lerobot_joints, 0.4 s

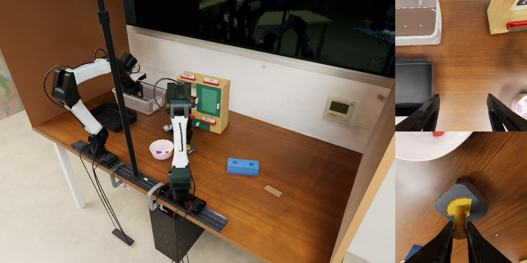R joints 36 118 86 -68 8 -86, 298 -65 60, -5 -21 -98, 83 53 -15, 18. L joints 0 68 66 -58 -1 -1, 290 248 232, 50 1 -87, 0 -100 -1, 56. Camera -598 -742 901, 67 47 -57, 57 -82 -1
{"right_j1.pos": 35.8, "right_j2.pos": 118.3, "right_j3.pos": 86.4, "right_j4.pos": -67.5, "right_j5.pos": 8.4, "right_j6.pos": -86.3, "right_grip.pos": 20, "left_j1.pos": 0.3, "left_j2.pos": 67.9, "left_j3.pos": 66.1, "left_j4.pos": -58.2, "left_j5.pos": -1.2, "left_j6.pos": -0.9, "left_grip.pos": 61}

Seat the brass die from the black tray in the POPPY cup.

{"right_j1.pos": 37.0, "right_j2.pos": 115.3, "right_j3.pos": 81.7, "right_j4.pos": -63.6, "right_j5.pos": 10.5, "right_j6.pos": -84.7, "right_grip.pos": 0, "left_j1.pos": 0.3, "left_j2.pos": 67.9, "left_j3.pos": 66.1, "left_j4.pos": -58.2, "left_j5.pos": -1.2, "left_j6.pos": -0.9, "left_grip.pos": 61}
